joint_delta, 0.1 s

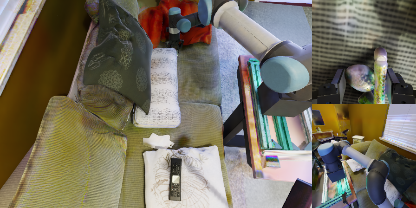R joints -242 10 39 -121 -86 14, 459 -543 17, -8 30 -95, -97 -23 1, 38. Camera 507 462 1154, 4 -45 -89, -100 -8 0

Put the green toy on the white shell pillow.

R493481518502498494462
